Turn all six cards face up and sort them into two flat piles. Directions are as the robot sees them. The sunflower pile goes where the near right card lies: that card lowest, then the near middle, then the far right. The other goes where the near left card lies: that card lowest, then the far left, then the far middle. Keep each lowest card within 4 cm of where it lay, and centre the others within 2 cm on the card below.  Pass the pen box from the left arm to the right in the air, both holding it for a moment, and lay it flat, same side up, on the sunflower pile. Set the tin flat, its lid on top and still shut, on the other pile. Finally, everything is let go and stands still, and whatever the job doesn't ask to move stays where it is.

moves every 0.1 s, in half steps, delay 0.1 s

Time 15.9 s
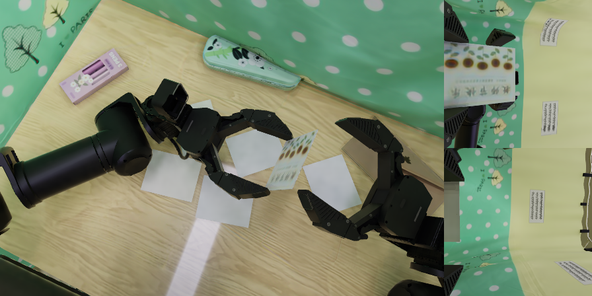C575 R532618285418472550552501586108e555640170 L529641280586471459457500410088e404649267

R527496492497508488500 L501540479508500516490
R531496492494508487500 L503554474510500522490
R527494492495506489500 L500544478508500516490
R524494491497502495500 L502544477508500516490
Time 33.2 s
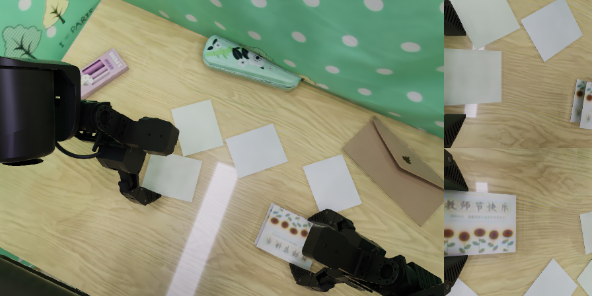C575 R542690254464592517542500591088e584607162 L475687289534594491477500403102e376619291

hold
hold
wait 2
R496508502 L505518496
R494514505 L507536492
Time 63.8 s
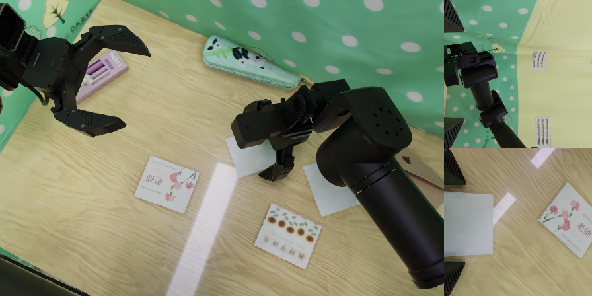C575 R519695301469594488466501594101e576620229 L479620305595483475475500403108e356611275

R497502499500500500489
R497498499500500500481
R496498497500500500486e506490504
R497500495498500501488e508490503 L504508498499502498500
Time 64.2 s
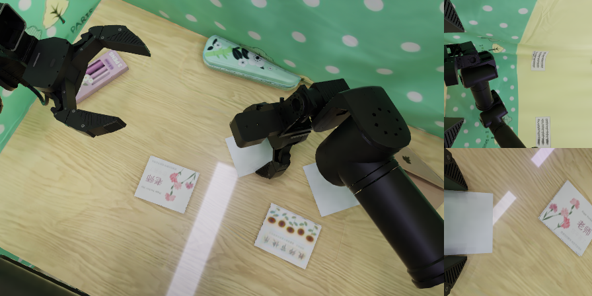C575 R518694301468594489467500594089e576620229 L479620305595483475475500403108e357611275

R501502493498500501491 L508516498
R500490496499504507492 L514522498498502496500
R499480498500506513492 L516524497500504496500
R498458501503510525490 L516524497498504496500
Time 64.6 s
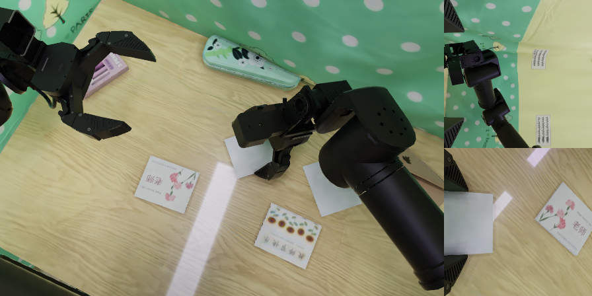C575 R518693300465593488468500595088e578618228 L480624304595481473473500404108e359615275

R498444501503512534490 L516522497498504496500
R502436499502514532490 L517520494498504496500
R499432498501514530490 L518518496498504496500
R497448499501508521490 L513514498
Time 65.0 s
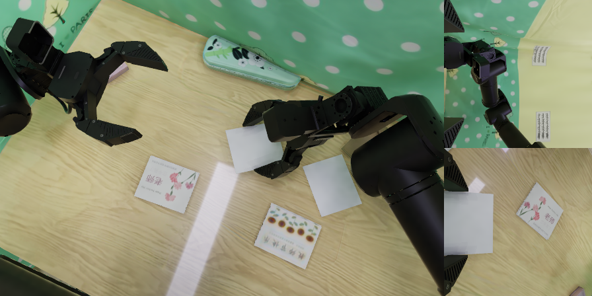C575 R517681300444583493477493597088e582617221 L483629303593479470470499405108e364622274

R497450499503508521490 L513512498499502498500
R491434495503510525490 L515514495500502496500
R498444496501510521490 L513512496
R494446496501510521490 L514512498498502496500
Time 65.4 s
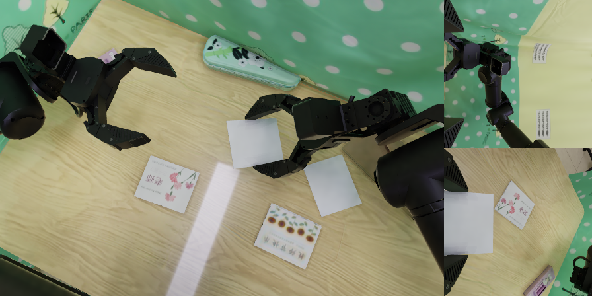C575 R515668299431572498485488598088e585616215 L486632302592477469468500405108e367626274

R488436493501510526490 L516512497498504496500
R492446493501508521490e503506470 L515510495
R490446494502510523490e501510466 L515510495499502498500
R482436491501512530490 L519512493498504496500
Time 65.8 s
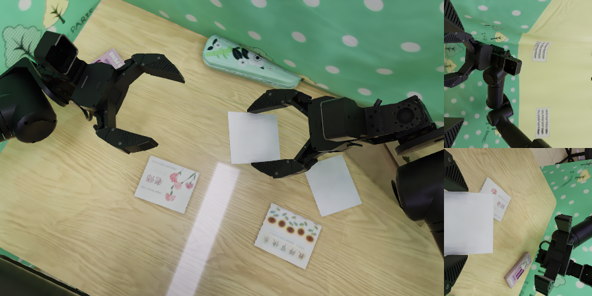C575 R513656298419559504494485599088e587615210 L489634301591475467466499406108e371630274

R490456494501508521490 L517508494
R489460492501510521490 L518508496501502497500
R480446492502514532490 L522510494500504496500
R482452491503514534490 L526512490498504496500
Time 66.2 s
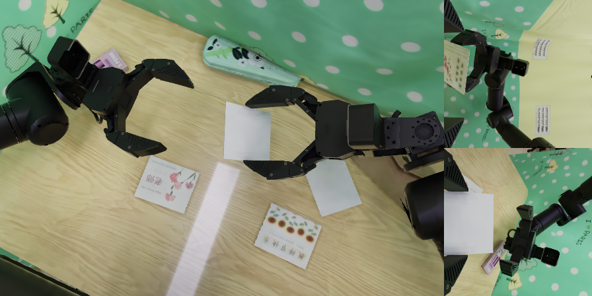C575 R510645297410542511505484599088e588616203 L492637299590473465464500407108e375634274

R482462491501512535490 L526510490498504496500
R483468493501512535490 L524508491500504496500e532524493
R484474494501514535490 L524506491500504496500
R485480496501514535490 L522504494497504495500
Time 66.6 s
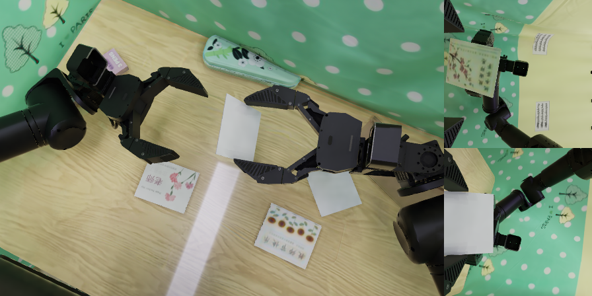C575 R506636296404518521518485597088e586619196 L497639297588470462461500408108e381638274

R485484496499514536490e465546468 L520504495498504496500
R488488499500514538490e457550470 L518500496498504496500
R489490501502516537490 L515496495498504496500
R490494503500516538490 L515494495498504496500
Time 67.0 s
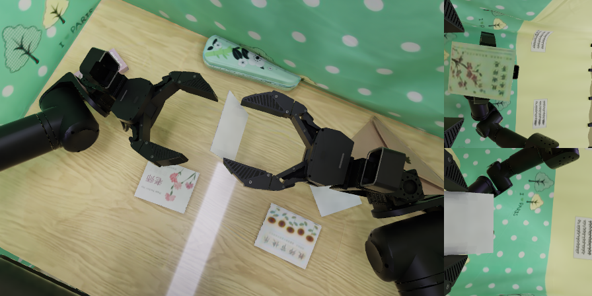C575 R503631296405492530531490595088e580627191 L500640295586468460458500409108e386641273

R491494500500514538490 L513494496
R490498503499512531490 L512498497
R490500503500510527490 L513502496
R490498503501506515490 L513502496
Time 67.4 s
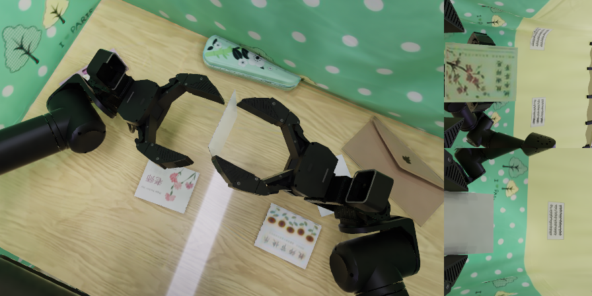C575 R501630296413470539541498591088e571635187 L503640294585466459457500410108e389642273

R488502503500502504490 L513502496
R495500503 L512500497499500498484
L512498497499500498484
L508498498499500498474
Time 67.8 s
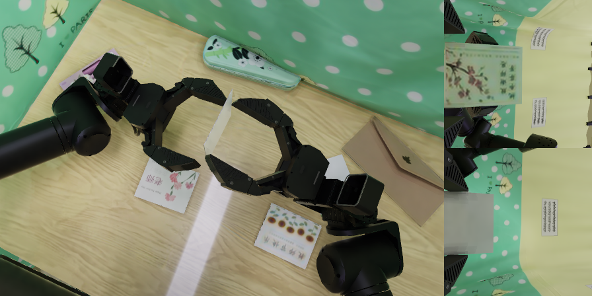C575 R500630296415467540542500591088e568637187 L505641293585466459456500410102e390643273

L506498499500500500480
L504496500500500500488
L504496500500500500492
L504498500500500500492
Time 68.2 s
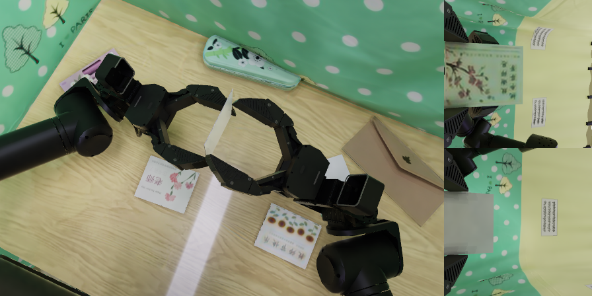C575 R500630296415466540543499590088e568637187 L505641293585466459456500410088e391643273

L504498500500500500492
L503498501
L503498501
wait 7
R500502500498500501515
R502502499498500501515
R513504494496502495512 L489500501503500505490
R523504491492506493505 L478504504505500511490
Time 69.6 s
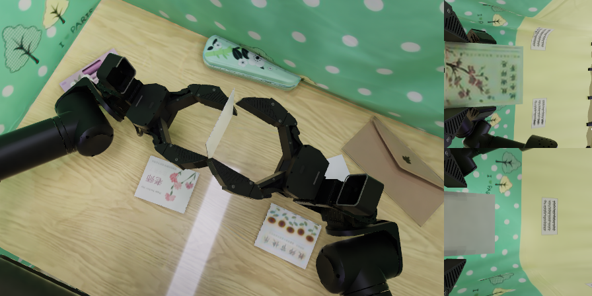C575 R500630296415467541543500590098e569636186 L506640293585467459456500410088e390642273

R541514489485510487500 L462516505509500518490
R553524486479512484500 L454524502512498525490
R561534484481510483500 L455530499512498525490
R560540482483508484500 L459530493510500522490
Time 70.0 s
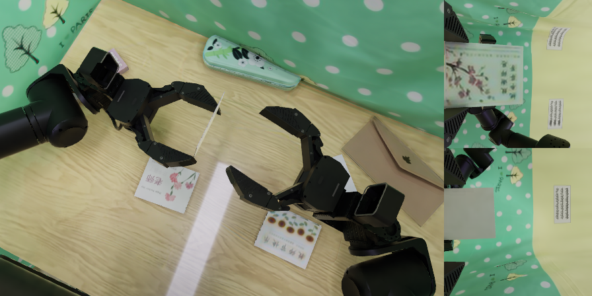C575 R509634295416480550550506586102e577628180 L499644294589482458458499409088e380636275

R549536487485508487500 L468526493506500517490
R548534488485508487500 L468528493506500517490
R552540488485508487500 L469532491507500519490
R554542488487508486500e515468480 L470532492507500519490
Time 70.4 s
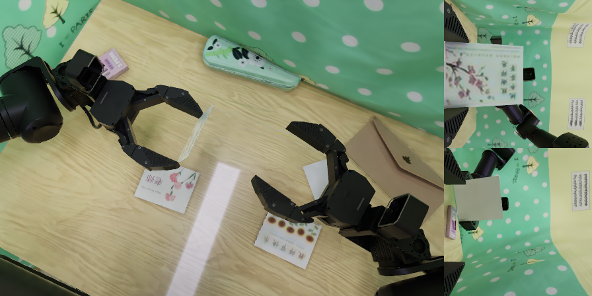C575 R519642292418494557556510582102e583618175 L492650293591497458458499409088e371629276

R555544489485508487500e511470481 L471532490507500519490
R557548488485508487500 L471534490507498519490
R555546489485508487500 L471532490506500517490
R553546490485510487500 L472534487507500519490
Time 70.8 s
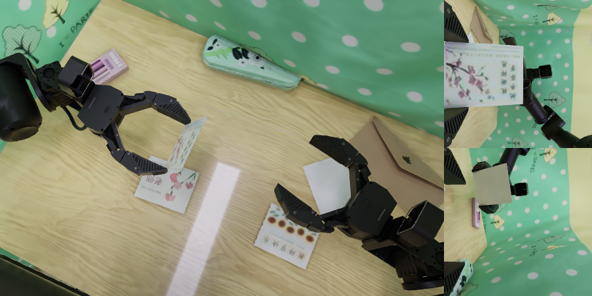C575 R530651290421507561561513578102e586611171 L487657292591511459459498409088e365623276

R554548492484510485500 L472536489509500520490
R551548491485508487500 L472534489507500519490e479478492
R551548491485508487500 L472536489507500519490e479478492
R553552490481510484500 L470540488508498521490
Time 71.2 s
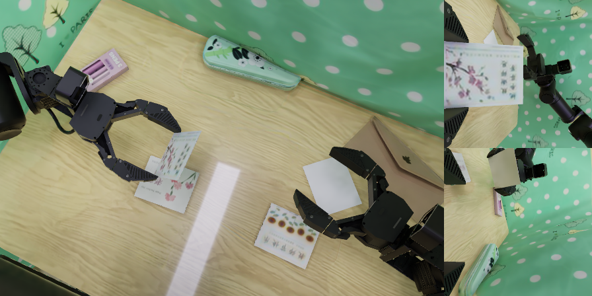C575 R540661288427521565568515572102e589605171 L481665290588526461460498408088e361617275

R540538492485508487500 L476532492506500517490
R537536493485508487500e510472502 L478534486507500519490
R541544494481510484500e513466505 L474542488510498526490
R537540493480510481500 L473542486511500528490
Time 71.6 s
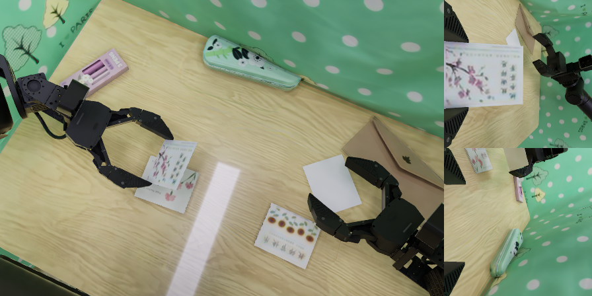C575 R549671286435537566575516565102e592598172 L477673288584542464462498408088e357612275

R531534494480510481500 L478538486510500526490
R522526494478510482500 L481530489510500526490
R517524494478512482500 L484526490511500528490
R511518495478510482500 L488520494513500527490
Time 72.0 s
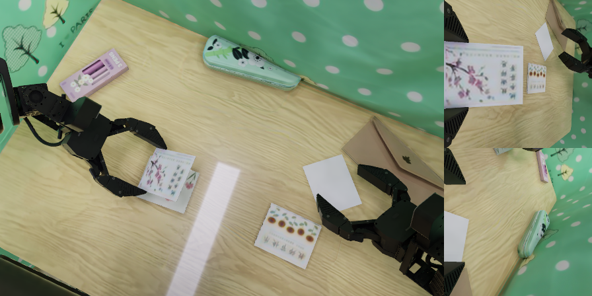C575 R556679286447555565583515554102e596589175 L472681286573561469463497407088e355607275

R508516494478510482500 L490518494512500525490
R507510501480510481500 L493514495510500526490
R505506502481510483500 L496512495510500526490
R503500505481510484500 L500506496512500525490
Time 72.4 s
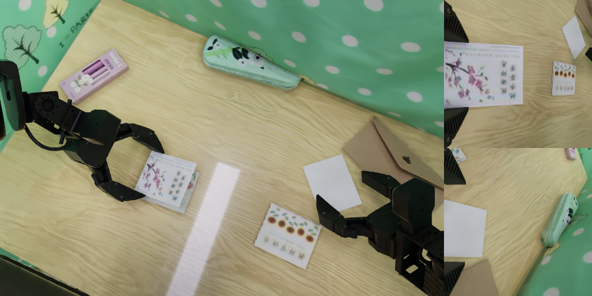C575 R559684284462573557589511545102e597583179 L469686286559577476465498406088e356607277

R502498508482510482500 L499506494512500525490
R501494515485512483500e478598495 L502506495509502524490
R498492519486512485500 L502506495510500526490
R496494515487510486500 L503506496510500522490
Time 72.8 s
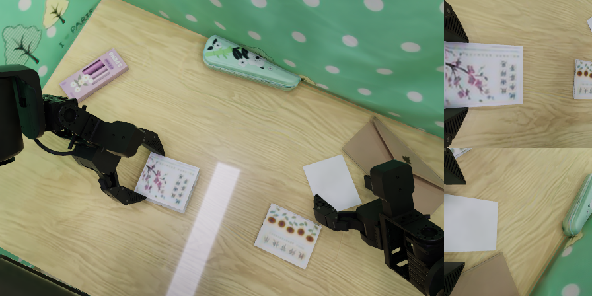C575 R561687282478585547594505535102e594597177 L468689286542589484466499406088e362613281

R496496515488508488500 L503506492507502519490
R495494513495504494500 L500506496503500512490
R495492513 L503500496
R499496503
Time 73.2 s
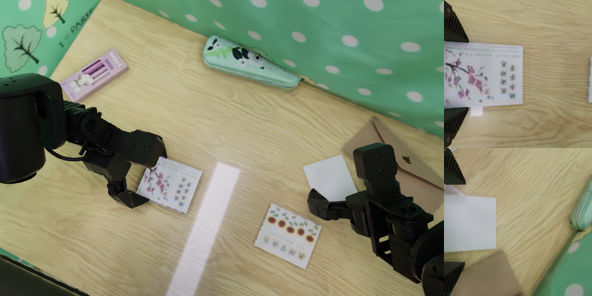C575 R560687284486590542595500530102e591608183 L469690285532594488466500406088e370618285

hold
hold
R495514509 L496508500
R493532517 L492516502
R489536514 L492516502
